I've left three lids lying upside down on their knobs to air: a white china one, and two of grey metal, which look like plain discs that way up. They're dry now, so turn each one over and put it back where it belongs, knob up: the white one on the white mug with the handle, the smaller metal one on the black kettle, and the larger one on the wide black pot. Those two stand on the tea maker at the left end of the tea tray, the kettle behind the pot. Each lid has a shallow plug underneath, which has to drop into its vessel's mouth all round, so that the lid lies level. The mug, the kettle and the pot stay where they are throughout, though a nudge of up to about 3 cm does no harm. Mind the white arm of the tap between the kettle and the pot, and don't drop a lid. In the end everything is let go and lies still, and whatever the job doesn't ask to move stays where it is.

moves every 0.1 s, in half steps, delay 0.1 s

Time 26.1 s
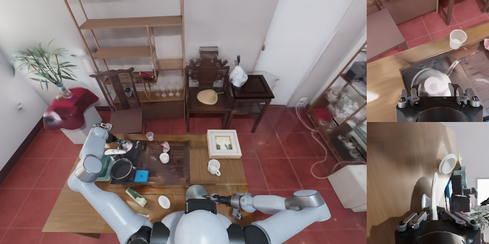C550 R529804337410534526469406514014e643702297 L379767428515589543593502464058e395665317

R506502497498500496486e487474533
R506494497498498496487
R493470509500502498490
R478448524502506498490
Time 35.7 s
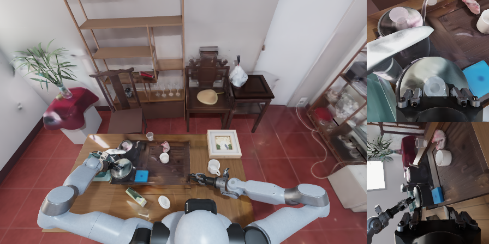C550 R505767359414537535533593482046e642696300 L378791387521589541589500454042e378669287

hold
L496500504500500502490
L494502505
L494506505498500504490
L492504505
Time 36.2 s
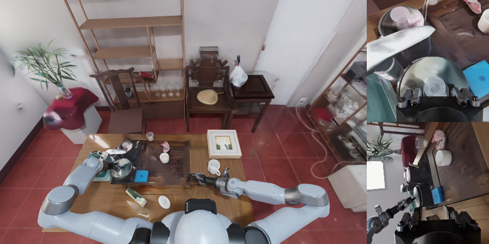C550 R505767359414537535533593482046e642696300 L377791388520589540589501454042e378669287

L496502506
L496504502
L500504502
L500504502
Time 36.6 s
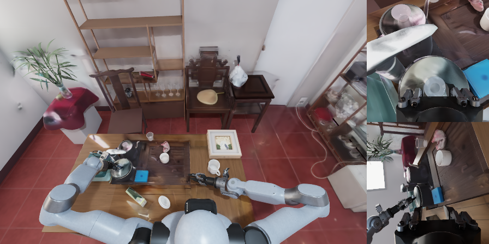C550 R505767359414537535533593482046e642696300 L376792388519590540589501454042e378669289

L500504502
L500504502
L500506502
L500506502
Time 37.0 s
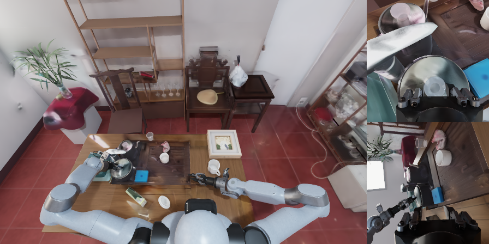C550 R505767359414537535533593482046e642696300 L376793388519590540589501454042e378669289

L500506502
L498506502
L498506500
L498508500
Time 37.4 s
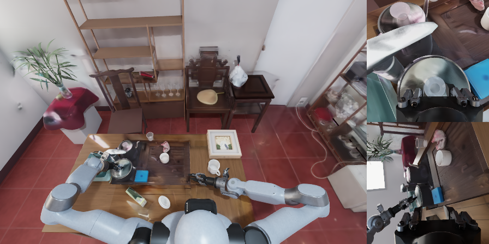C550 R505767359414537535533593482046e642696300 L376794388519590540589501454042e378670290

L500508500
L500504498
hold
hold
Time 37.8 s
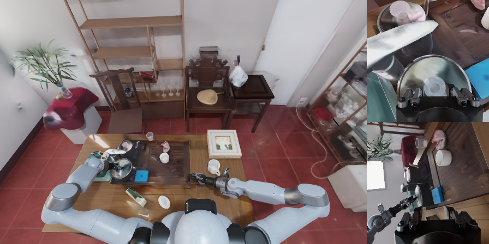C550 R505767359414537535533593482046e642696300 L376795389519590540589501454042e378670290

hold
L498502498500500502517
L500502498500500502517
L500500498500500502513
L500498500
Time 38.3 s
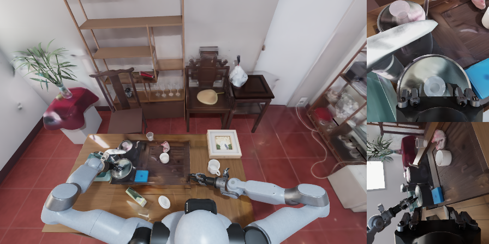C550 R505767359414537535533593482046e642696300 L376795388519590540589502454055e378670290

L498486498
L496474496
L496452496
L497440492
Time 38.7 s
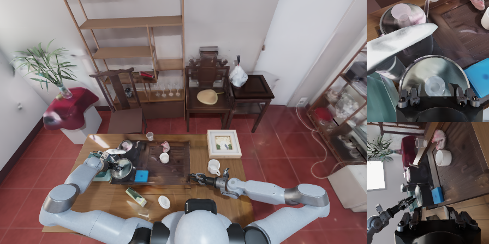C550 R505767359414537535533593482046e642696300 L376791388518590540589502454057e378668288

L497438494500500500489
L497442494500502500489
L498466498502500500492
L498490500
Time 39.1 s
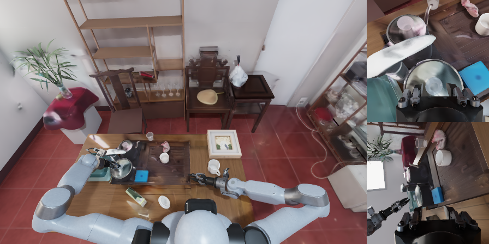C550 R505767359414537535533593482046e642696300 L375780386519590540589502454048e379663283

hold
hold
hold
L509498491498498496500
L517494483497494494500
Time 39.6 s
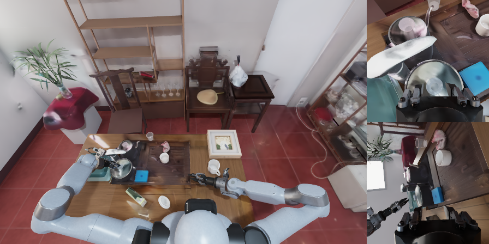C550 R505767359414537535533593482046e642696300 L375779386519590540589502454047e379662282

L524492480497492494500
L524492482497494494500
L524492482497494492500
L517494485497494494500e510478501
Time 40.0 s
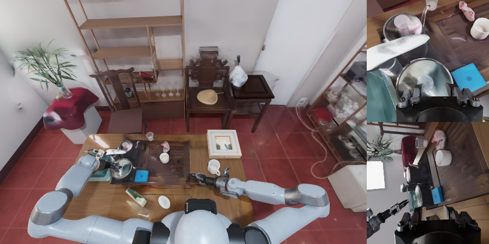C550 R505767359414537535533593482046e642696300 L380778382521590539591496459047e379661279

L517494483496496496500e512474503
L518496479496496496500
L522496478497494494500
L520494480497496494500
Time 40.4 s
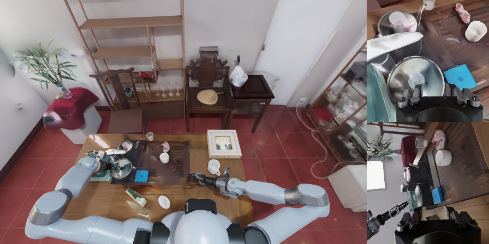C550 R505767359414537535533593482046e642696300 L384777378524590537592490463047e381657278

L520494482498496496500e514474499
L520494480498494496500e516470501
L522496476496496496500
L522496478497496494500
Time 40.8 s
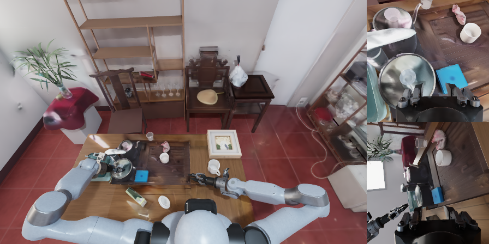C550 R505767359414537535533593482046e642696300 L388776374527589537593486467047e382653277

L520496480497494494500
L520496480496494496500e514476499
L520496480496494496500e516474501
L520498478496496496500
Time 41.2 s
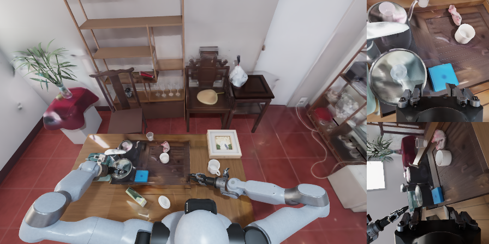C550 R505767359414537535533593482046e642696300 L393775370529589536594481471047e384650275

L520500476497496494500
L520496480497494494500
L520496480497494494500
L520496480498494496500e514478499
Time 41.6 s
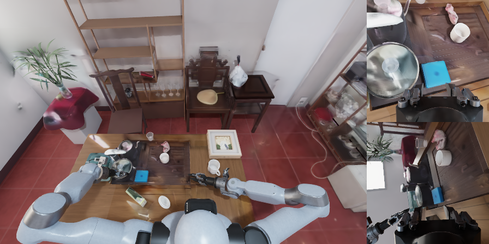C550 R505767359414537535533593482046e642696300 L397775366532588535594476476047e385648274

L520498480498494496500e516476501
L520500476496496496500
L520500476497496494500
L520498480497494494500
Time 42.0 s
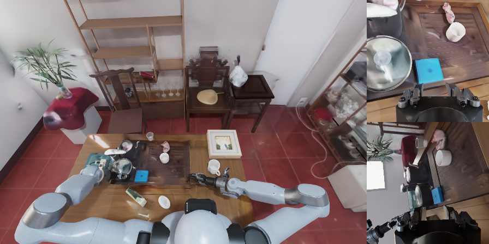C550 R505767359414537535533593482046e642696300 L401775362534587535594471480047e387644273

L520498480497494494500
L520500478496494496500
L520500478496494496500
L522498480497496494500
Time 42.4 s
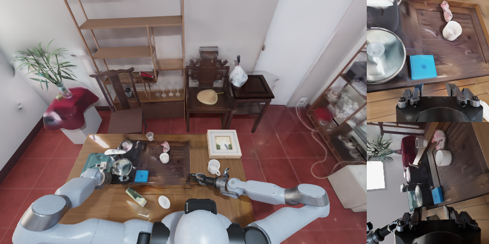C550 R505767359414537535533593482046e642696300 L405775357536587534593467485047e388643272

L520500480497496494500e512486501
L520500480499494494500e512484501
L520504476496494496500
L522504476496494496500
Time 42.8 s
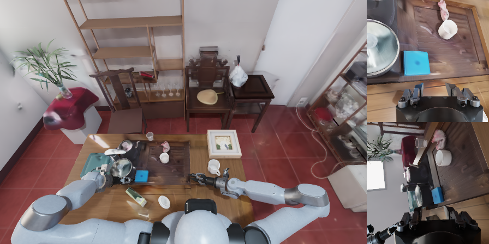C550 R505767359414537535533593482046e642696300 L410775354539585534592462489047e390641271

L522500480497496494500
L520500478497496494500
L520500478496494496500
L522500480496494496500
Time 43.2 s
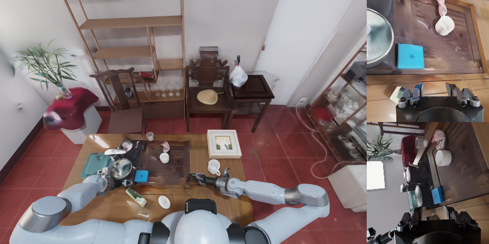C550 R505767359414537535533593482046e642696300 L414775349541585533591458494047e391639270

L522502480499494494500
L520504480499494494500
L520504478497494494500
L520502480497494494500
